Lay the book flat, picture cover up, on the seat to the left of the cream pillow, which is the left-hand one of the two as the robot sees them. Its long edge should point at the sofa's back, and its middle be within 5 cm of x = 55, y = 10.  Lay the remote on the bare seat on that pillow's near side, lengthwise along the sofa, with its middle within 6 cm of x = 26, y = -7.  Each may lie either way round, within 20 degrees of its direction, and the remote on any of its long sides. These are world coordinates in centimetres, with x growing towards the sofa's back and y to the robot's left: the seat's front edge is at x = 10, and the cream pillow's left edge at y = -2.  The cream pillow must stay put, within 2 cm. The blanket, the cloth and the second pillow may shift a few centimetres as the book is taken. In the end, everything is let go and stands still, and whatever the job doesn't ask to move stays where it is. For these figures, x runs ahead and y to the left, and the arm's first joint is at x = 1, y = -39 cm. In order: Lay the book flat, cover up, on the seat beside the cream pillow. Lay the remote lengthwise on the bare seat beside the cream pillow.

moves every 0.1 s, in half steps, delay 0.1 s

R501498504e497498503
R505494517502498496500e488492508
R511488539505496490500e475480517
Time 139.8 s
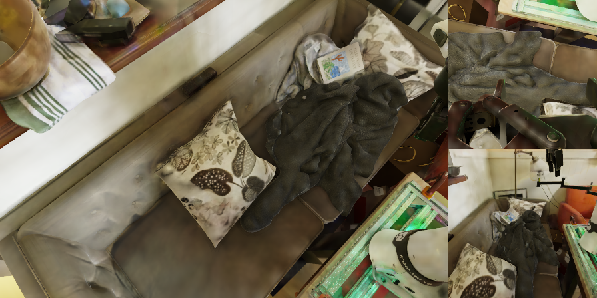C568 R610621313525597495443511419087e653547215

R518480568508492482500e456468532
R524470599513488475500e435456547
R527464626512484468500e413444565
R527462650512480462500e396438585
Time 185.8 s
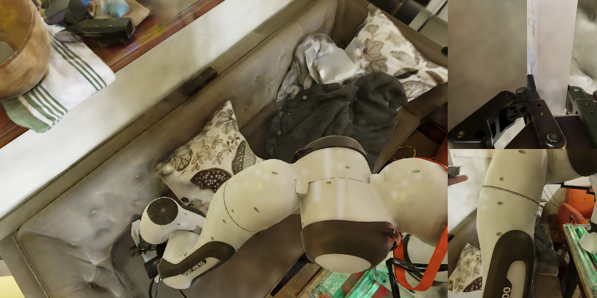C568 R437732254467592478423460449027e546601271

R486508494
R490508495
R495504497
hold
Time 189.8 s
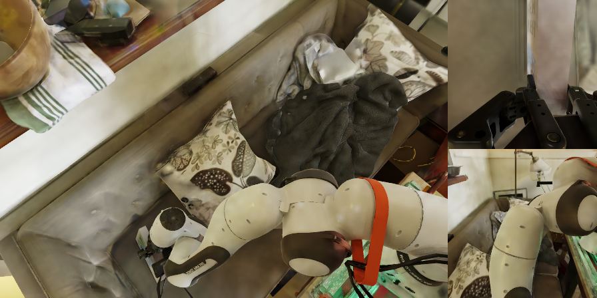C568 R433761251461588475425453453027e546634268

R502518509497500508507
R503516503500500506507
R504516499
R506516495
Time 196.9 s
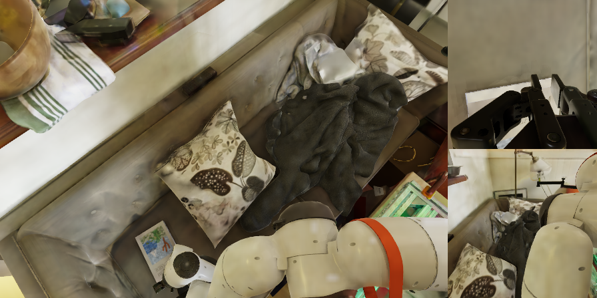C568 R448772226468593481422463449018e544632248

R494552508
R491540514
R488528519
R487518522
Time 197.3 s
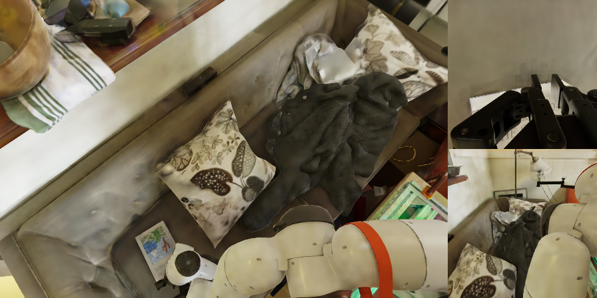C568 R448777228468593481422463450018e545637247

R489514523
R491514526
R493514528
R496516528
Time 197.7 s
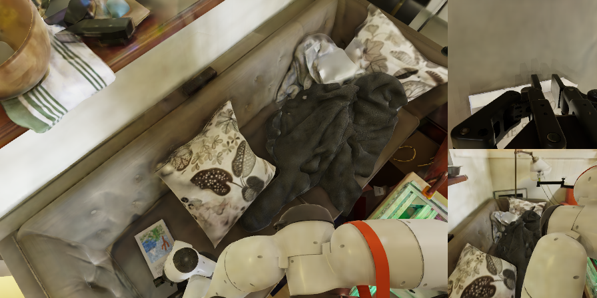C568 R446777230468593481421463451018e546638248

R496516528
R497516527
R497514521
R498514515
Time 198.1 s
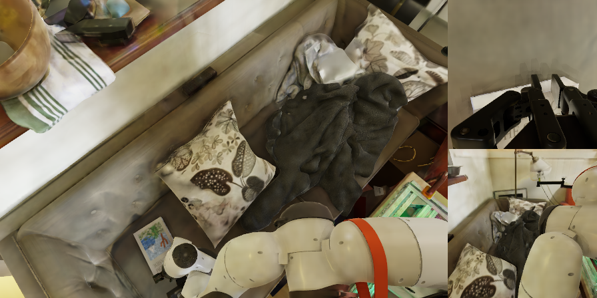C568 R445777233468593481421463451018e546639249

R499514511
R500516508
R501516507
R501516507
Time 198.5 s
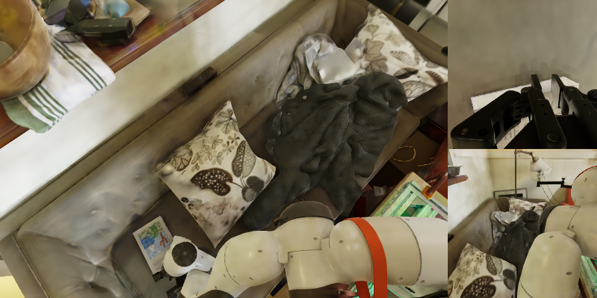C568 R445777233468593481421463451018e546639250

R502514509
R502514509
R504514507
R504514507
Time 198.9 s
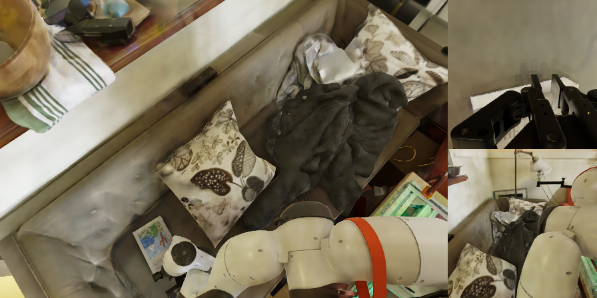C568 R445777233468593481421463450018e546640250

R504514507
R505514506
R505514506
R505514506
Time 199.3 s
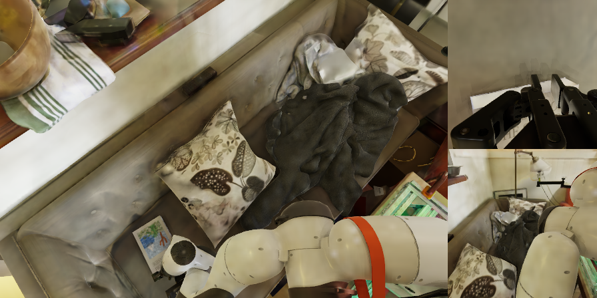C568 R444777234468593481422463450018e546639250

R510498502
R513480496
R518456500
R524432503
R529402523499502501508
R533378540499504501508
R542364553497504500512
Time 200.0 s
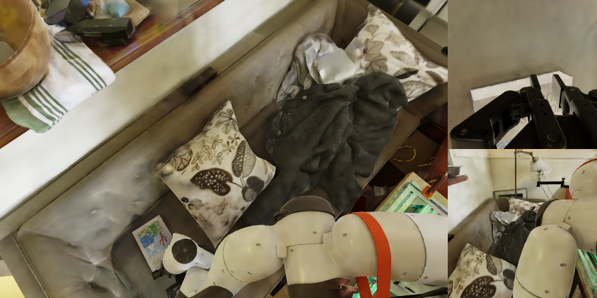C568 R444772236466592481422462451023e545633253

R552360555496504498506
R559360554496502498511
R564360550497502500506
R567362548499502499511
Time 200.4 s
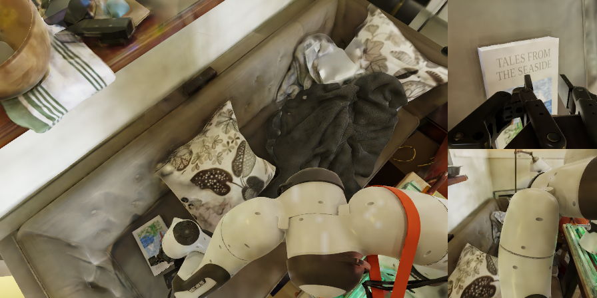C568 R445756248464591481421459455036e543616263

R567364548499502499506
R560396524499500499505
R552428504
R546458488
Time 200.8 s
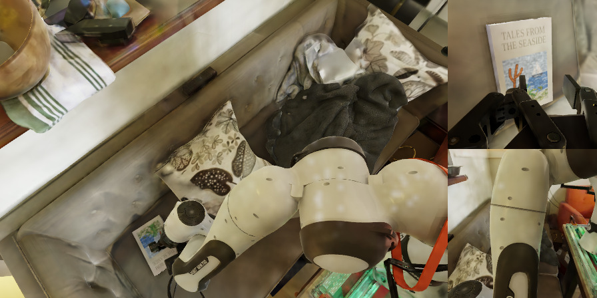C568 R449740258463591481420458457045e546601271

R538476479
R529480479
R525484483
R525492489
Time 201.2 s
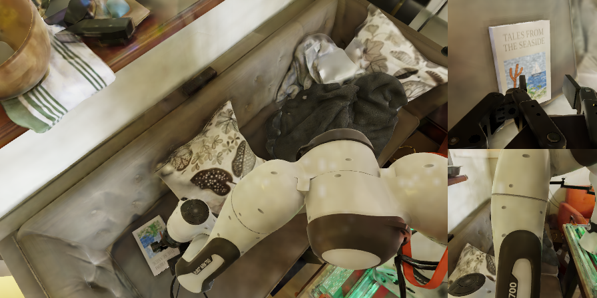C568 R451737256463591481421458456045e548596272

R522498494
R514504498
R506506500
R500504503
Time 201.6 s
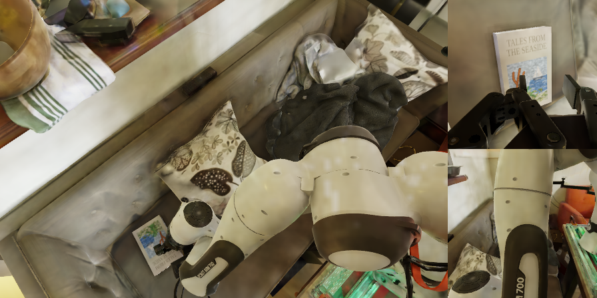C568 R454736255464591481421459455045e548594272

R496504504
R494502503
R494502500
R494502500
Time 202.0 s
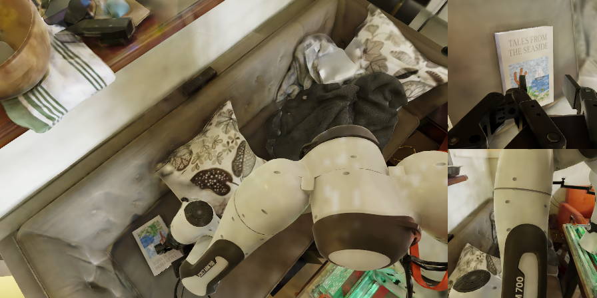C568 R454736255464591481420459456045e548594272

R494502500
R494502500
R494502500
R494502500
R496504498
R497504497
R497504497
R497506497
R507470523506504500500
R517434549508506500500
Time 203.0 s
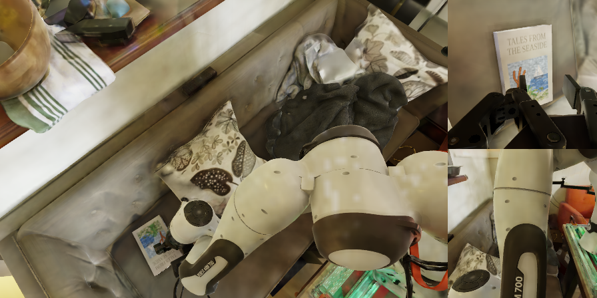C568 R454736256463591481420459456045e548593272

R526400574513510502500
R539376589517510501500
R553364595518510500500
R563364597518510500500
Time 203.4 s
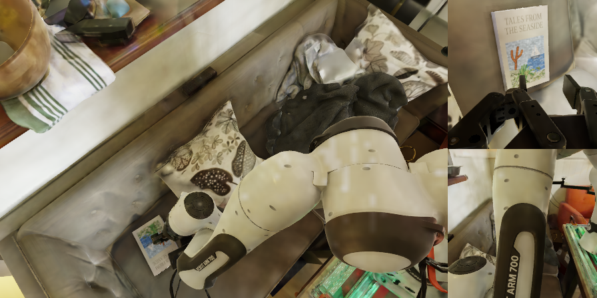C568 R453723267460591488420459457045e552584272

R568372600520508498500
R572382604521506497500
R571402597520504495500
R567420590520500495500
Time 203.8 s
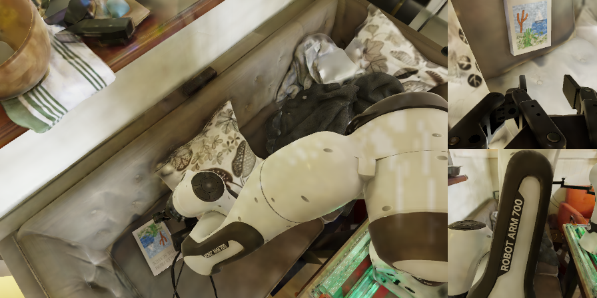C568 R457708281458591497419461456045e558571271

R562434578519496494500
R560446578520490493500
R557452581520488493500
R555456582520486493500
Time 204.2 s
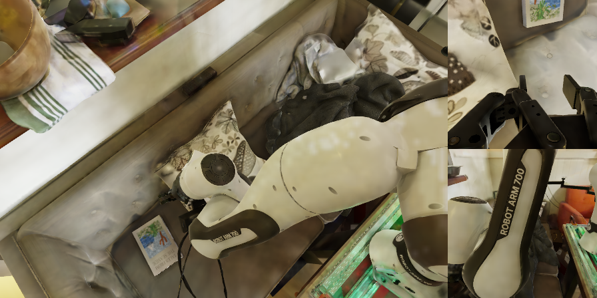C568 R462699296458590506420466452045e564564270

R554462584522484491500
R553466586522482491500
R552470588522482491500
R552472588522480491500
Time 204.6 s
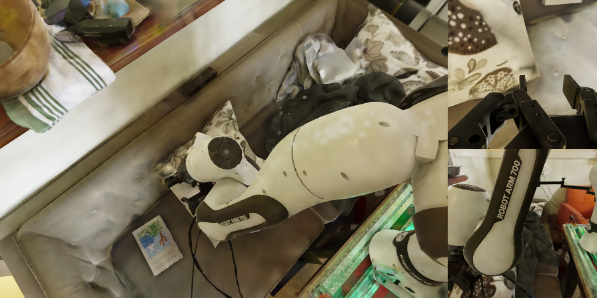C568 R466695309459590513422473443045e566561271

R550474589522480491500
R550474589522480491500
R549474590522482491500
R545474592522480494500
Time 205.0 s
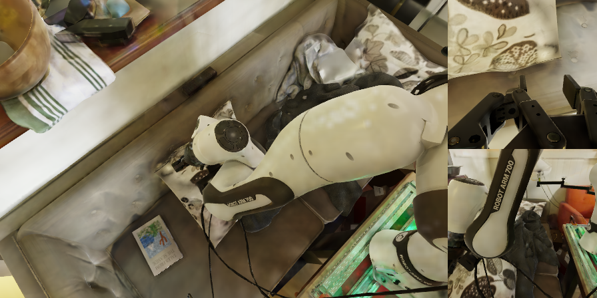C568 R471692323460589520427482434045e568560274

R542472591522480494500
R539472594523482496500
R534474598523482496500
R530476594521482497500
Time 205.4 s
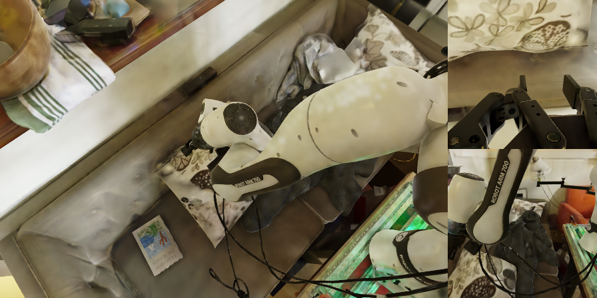C568 R475690335460588524431489428045e570560278

R526480595521484497500
R522484599521484497500
R517490597520486498500
R512500600520488498500
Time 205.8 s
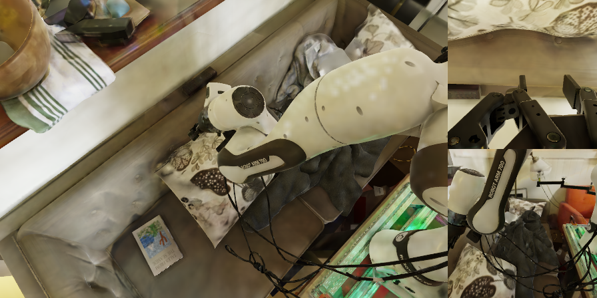C568 R480687351460586531437498423045e572561283

R509506602518488500500
R503510596518490500500
R500514599516492499500
R495516599514492501500
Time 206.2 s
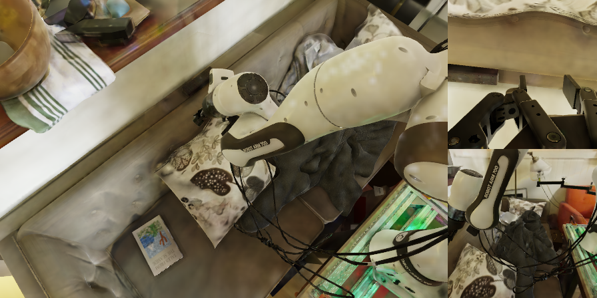C568 R482687364460584536439504421045e572565288

R492516593514494501500
R489520596513494502500
R485522597511496503500
R484522590510496502500
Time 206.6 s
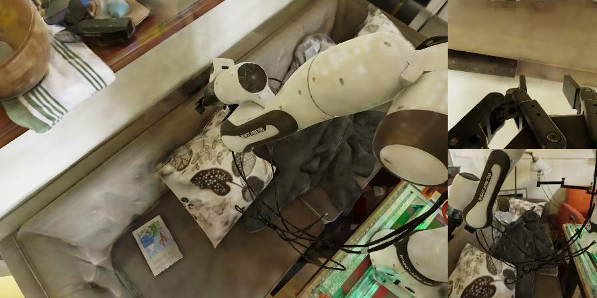C568 R482689377459582539440508421045e571571294

R481526592508498503500
R480530588508500503500
R480530582505500503500
R483524561
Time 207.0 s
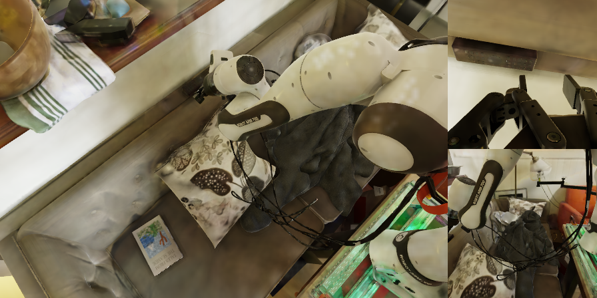C568 R480693390458580543438510422045e571578300

R484522552
R488518546503498500500
R488516543e495540518
R489514539503500497500
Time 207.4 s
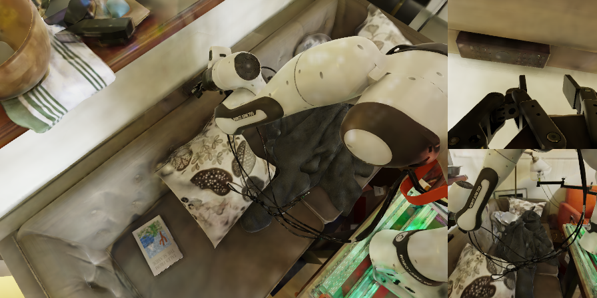C568 R478695395457579544438510422045e570584303

R491514532
R490512528
R493512525
R497510527501500499500
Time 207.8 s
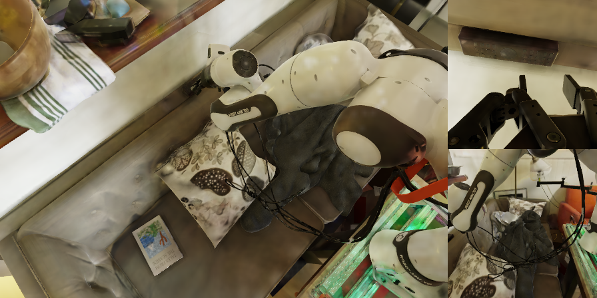C568 R477696400458579545437510423045e569588304

R498510528
R501510526
R503508519
R504506513
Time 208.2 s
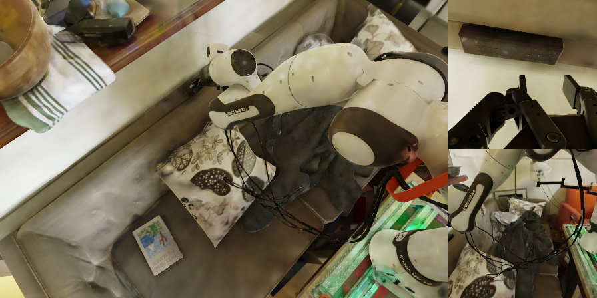C568 R476697402457578545437510423045e569590305

R504504510
R504504510
R505504509
R504502507
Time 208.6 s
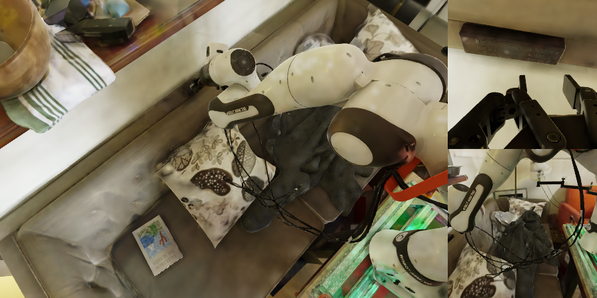C568 R476697403458578545437510423045e569591305

R504502504
hold
hold
hold
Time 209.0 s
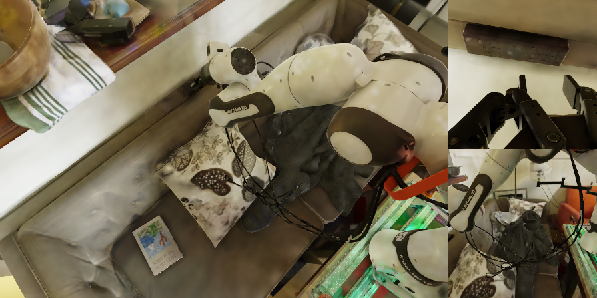C568 R477698403458579545437511423045e569592306

hold
R490512522499502511483
R481526544497502521483
R477538567496504531470
R473544584498504537480
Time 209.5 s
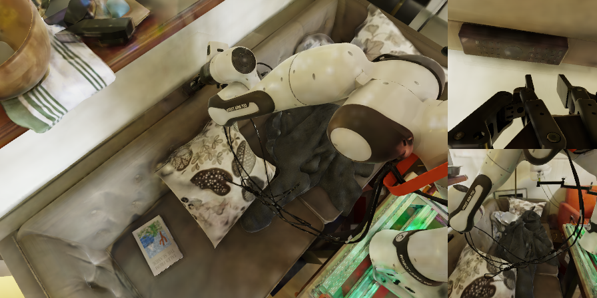C568 R475699405455578544437507423030e571595308

R470544589502506538473
R464542586505506539480
R465530563508504530490
R463528552513504523500
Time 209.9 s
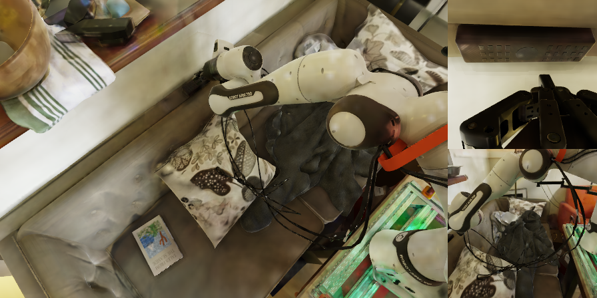C568 R473706415444572542435494424000e577612317

R461526540516502518500
R462520529516500515500
R469520517512500511500
R477522510508500506500
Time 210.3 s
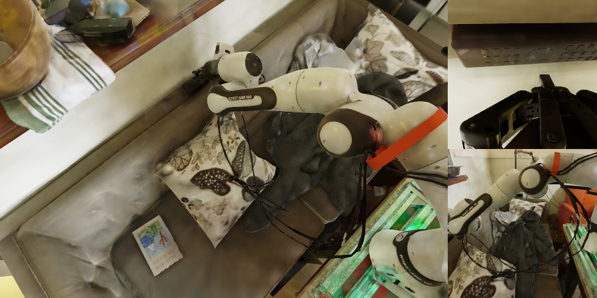C568 R470711421439565545435491425000e577628316

R481520503507500502500
R480516499506498500500
R482510495
R482510492
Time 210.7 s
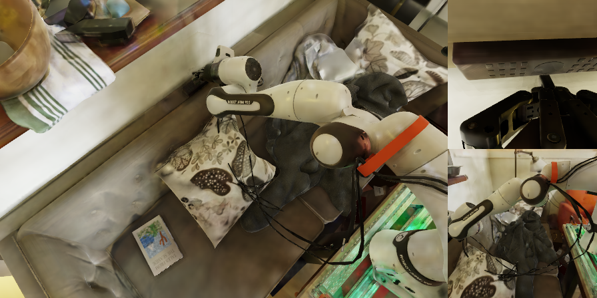C568 R470714423438564547434491425000e576638313

R485512489501498499500
R488514484499498496500
R493514480496498493500
R491514478496498493500
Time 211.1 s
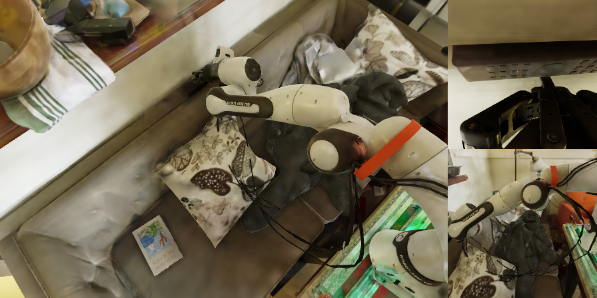C568 R470715423438563547434491425000e576641311

R491514478496498493500
R491514478496498493500
R491514478495498494500
R491514478495498494500
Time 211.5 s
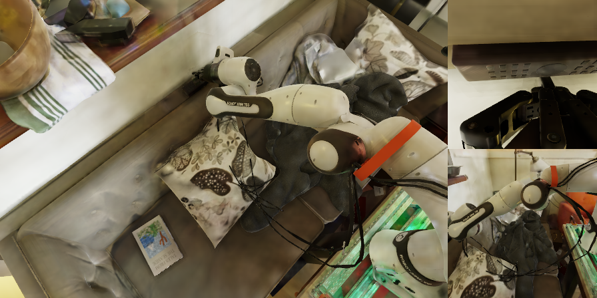C568 R470715423439564547434492425000e576640311

R493512480495498494500
R494512481496498496500
R494512481
R494512484
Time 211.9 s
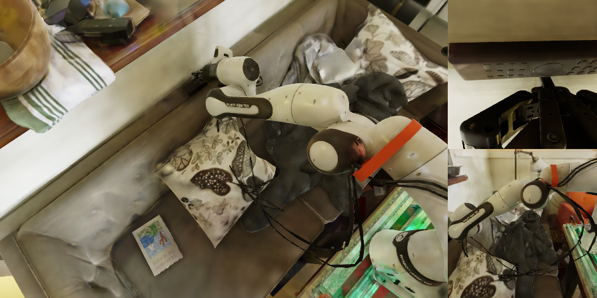C568 R469715423440565547434493425000e575640311

R496512487
R498514489
R500514492
R500514492
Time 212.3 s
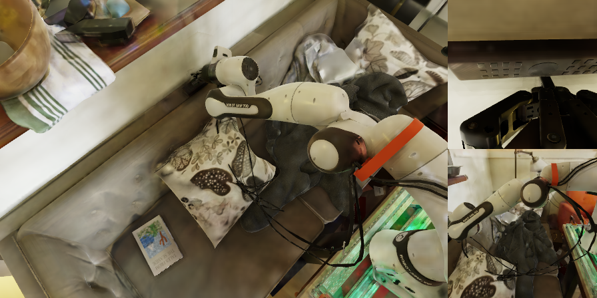C568 R469715422440566546434492425000e575638312

R500514492
R500514492
R500514492
R500514492
R502514493
R502514493
R502514493
R500510494501500501500
R499506496504500504500
R497502497507500507500
R496498498508500509500
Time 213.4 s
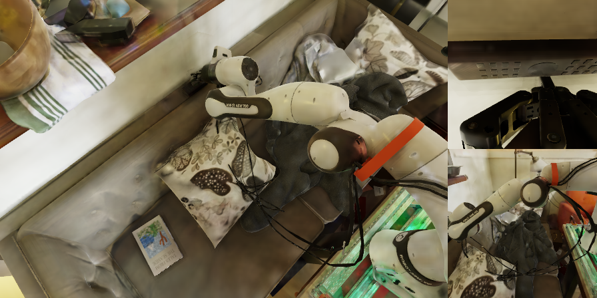C568 R469715421440565546434493425000e575638312

R496500501508500509500
R495502507508500509500
R499504511507500507500
R503506516508500506500e488574454
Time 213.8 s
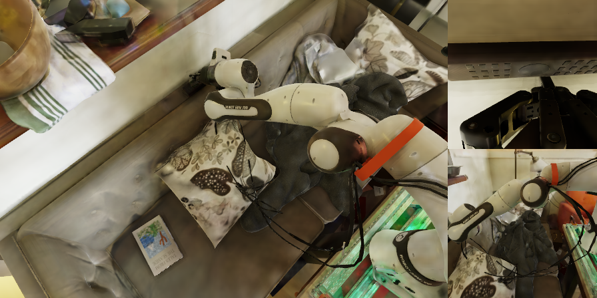C568 R467715420438564546435492424000e575639311

R508506517507502505500
R512504519507502505500
R513504521507504505500
R516502521505504503500
